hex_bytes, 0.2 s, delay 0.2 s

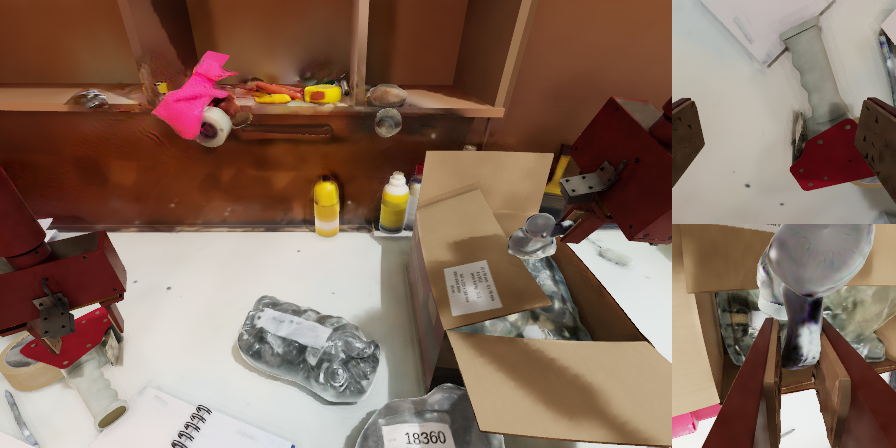R 303 224 341, -9 95 31, 4 -30 95, 11. L -342 366 293, -1 100 8, -89 2 -46, 68. Base. Camera 535, 0 54 84, 100 -1 0

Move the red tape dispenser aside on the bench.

6658F37ED7C6787823FFF73C8799AE7D683268F15B800800800
